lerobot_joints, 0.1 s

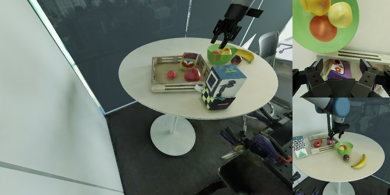R joints -204 -72 100 -116 -75 86, 603 -55 136, 9 25 -96, -94 35 1, 72. Camera 218 511 379, 66 -24 -72, -42 -90 -9
{"j1.pos": -204.4, "j2.pos": -72.0, "j3.pos": 99.5, "j4.pos": -115.9, "j5.pos": -74.7, "j6.pos": 86.0, "grip.pos": 84}

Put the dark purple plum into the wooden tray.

{"j1.pos": -219.6, "j2.pos": -75.0, "j3.pos": 103.5, "j4.pos": -114.3, "j5.pos": -68.1, "j6.pos": 80.7, "grip.pos": 84}
